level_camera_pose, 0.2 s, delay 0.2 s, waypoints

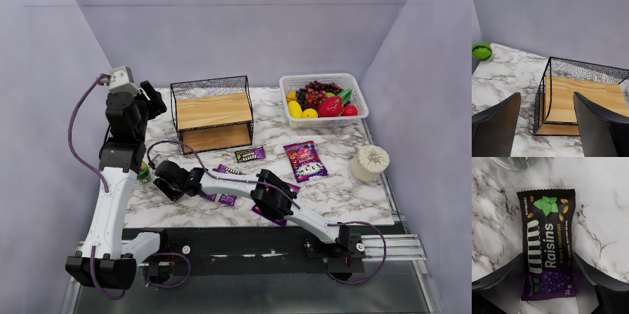R -247 935 415, -57 71 41, 58 0 82, 51. L -257 565 534, -12 12 99, 95 -27 15, 61. Camera 954, 0 86 51, 100 0 0
R438734354443571541558500582051 L436641384488512599595473515061

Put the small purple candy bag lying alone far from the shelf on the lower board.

R440726353447577536557500582045 L436641383488512599595474515062
